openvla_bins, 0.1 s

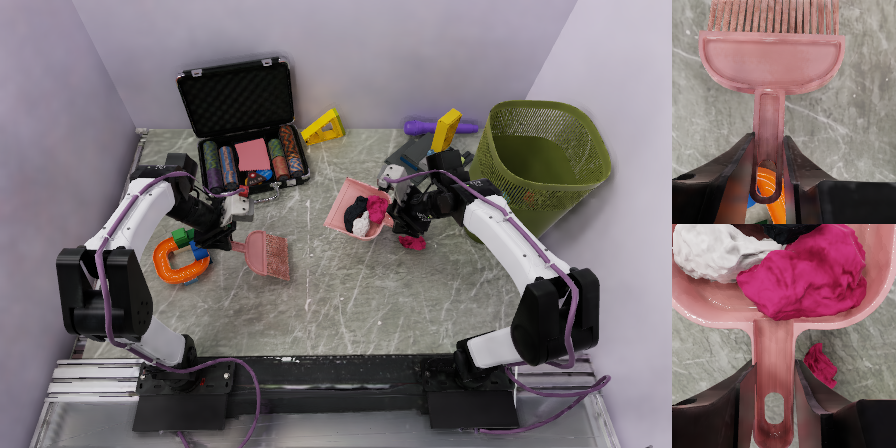R 139 0 925, -62 13 78, 39 -80 45, 26. L -243 40 923, 57 39 72, 13 83 -55, 21. Camera 947, 3 -52 -85

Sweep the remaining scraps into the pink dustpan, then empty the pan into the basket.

135 122 123 127 131 135 0 132 133 132 130 132 121 0
